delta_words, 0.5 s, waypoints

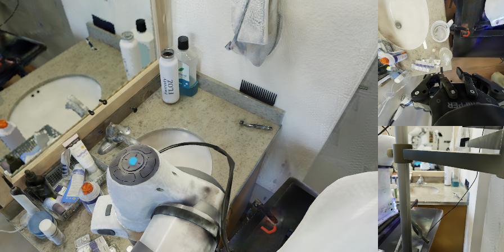R -83 681 206, -2 100 -3, 70 0 -72, 47. Camera 942, 0 77 64, 100 0 0

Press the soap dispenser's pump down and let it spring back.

R right 10 up 10 away 6 tipaway 1 ccw 1 tipright 1 open 24
